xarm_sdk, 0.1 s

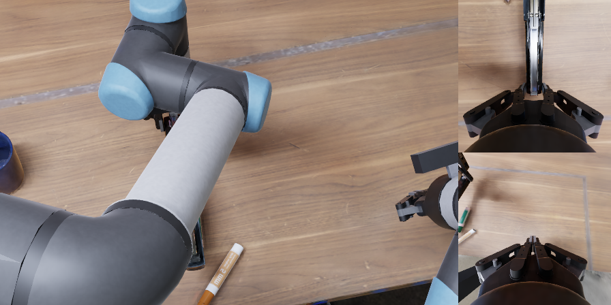R 380 -284 149, 43 4 -90, 11 -99 0, 1. L 635 48 63, -10 1 -99, 4 100 0, 36. Camera 33 77 1138, 43 -9 -90, -20 -98 0
right.set_servo_cartesian([380.2, -283.7, 148.8, 179.7, -25.8, 6.7])
right.set_gripper_position(10)
left.set_servo_cartesian([634.7, 48.3, 62.8, 179.9, -6.0, 177.7])
left.set_gripper_position(357)

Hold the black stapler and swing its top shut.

right.set_servo_cartesian([385.9, -286.0, 130.8, 179.9, -28.3, 11.6])
right.set_gripper_position(0)
left.set_servo_cartesian([639.4, 30.1, 61.7, 179.9, -8.5, 182.7])
left.set_gripper_position(0)
